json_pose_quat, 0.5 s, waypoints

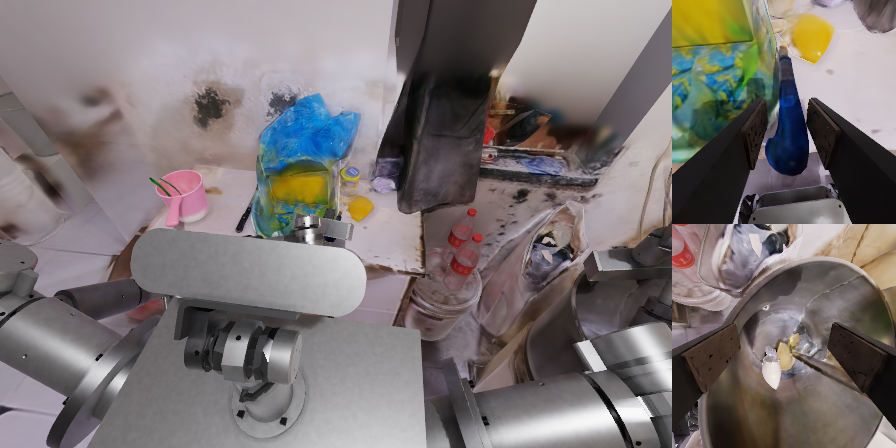R 378 -676 370, 32 -37 -87, -6 -93 37, 78. L 502 25 303, 65 -7 -76, -11 -99 0, 34. Camera -116 -74 982, 68 10 -72, 14 -99 0
{"right": {"position": [0.378, -0.676, 0.370], "rotation": [0.193, 0.967, 0.002, 0.166], "gripper": 0.078}, "left": {"position": [0.502, 0.025, 0.303], "rotation": [0.020, 0.937, -0.052, 0.346], "gripper": 0.034}}

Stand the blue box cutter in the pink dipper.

{"left": {"position": [0.499, 0.072, 0.326], "rotation": [-0.130, 0.909, -0.256, 0.303], "gripper": 0.016}}
